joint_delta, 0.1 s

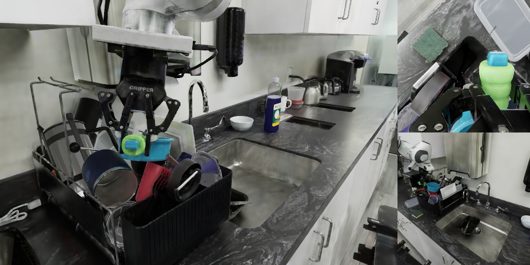R joints 9 17 12 -104 20 121 61, 571 293 261, -9 33 -94, 79 60 13, 36. Camera 247 567 435, 54 -77 -34, -82 -57 -1

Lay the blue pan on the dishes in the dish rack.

R496495502498500498500464
